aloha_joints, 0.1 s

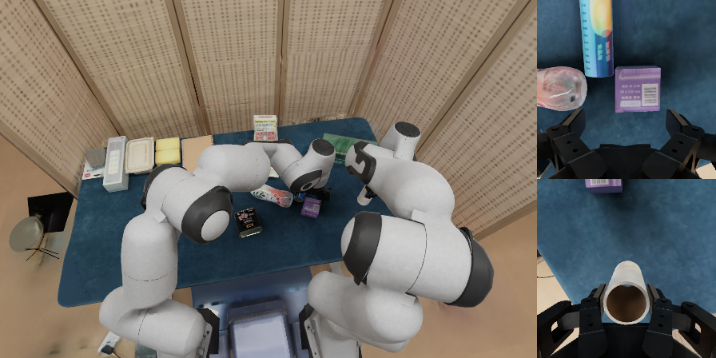R joints -32 -9 9 -143 2 134 -138, 416 -423 203, -1 1 -100, 93 -36 -1, 42. L joints -20 31 -29 -108 20 134 -84, 431 -213 116, -1 0 -100, -35 -94 0, 85. Camera -90 -18 1133, 52 -3 -85, -5 -100 1
[-0.352, 0.549, -0.509, -1.879, 0.352, 2.331, -1.469, 1.00, -0.557, -0.148, 0.162, -2.501, 0.038, 2.341, -2.415, 0.50]

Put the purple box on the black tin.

[-0.371, 0.577, -0.495, -1.850, 0.364, 2.334, -1.490, 1.00, -0.558, -0.148, 0.164, -2.501, 0.038, 2.341, -2.415, 0.03]
